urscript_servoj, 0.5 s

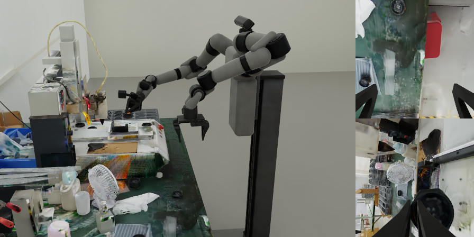R joints -28 47 -32 -90 111 37 -4, 548 -119 272, 52 76 -39, 5 -49 -87, 8. L joints -65 101 -75 -129 -1 19 -64, 280 357 313, -4 2 -100, -100 -4 4, 89. Camera 472 1804 931, -9 -94 -34, -100 9 0
servoj([-0.4839, 0.8200, -0.5507, -1.5730, 1.9401, 0.6492, -0.0783]) # right
rq_move(233) # right
servoj([-1.1261, 1.7684, -1.3114, -2.2465, -0.0224, 0.3231, -1.1140]) # left
rq_move(2) # left

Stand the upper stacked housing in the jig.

servoj([-0.4603, 0.5991, -0.4823, -1.3289, 2.0696, 0.6908, -0.1769]) # right
rq_move(255) # right
